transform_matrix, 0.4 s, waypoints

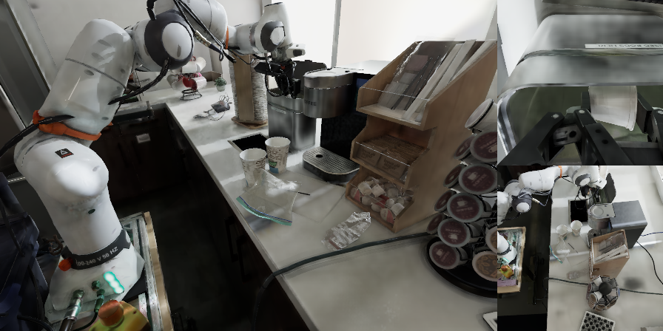R 755 292 196, 24 5 -97, -5 100 4, 46. Camera 169 -551 464, 35 80 -49, 89 -44 -9
matrix: -0.970 -0.047 0.238 0.755 -0.036 0.998 0.048 0.292 -0.240 0.038 -0.970 0.196; gripper: 0.046

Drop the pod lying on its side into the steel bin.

matrix: -0.956 -0.051 0.288 0.786 -0.034 0.997 0.065 0.298 -0.290 0.052 -0.956 0.119; gripper: 0.025
